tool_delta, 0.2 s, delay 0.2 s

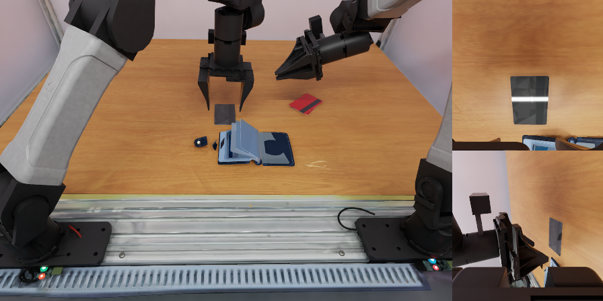R 129 306 541, -94 35 0, 35 94 -3, 9. L 4 374 514, -3 100 -2, 100 3 -1, 71. Camera 425, 2 71 70, 100 -2 0

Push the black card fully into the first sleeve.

R500500500500500500501 L501501513500500501501
